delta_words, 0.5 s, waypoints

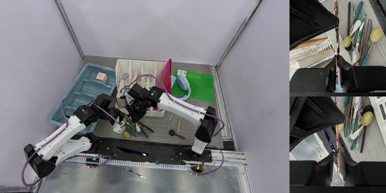R -44 776 317, -50 86 -3, 53 34 78, 18. L -106 794 348, 73 67 10, -45 59 -66, 5. Camera 978, 1 86 51, 100 -2 0

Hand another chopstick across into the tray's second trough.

R right 1 up 1 near 2 tipaway 0 open 1 L right 3 up 3 near 1 cw 1 tipright 1 close 5
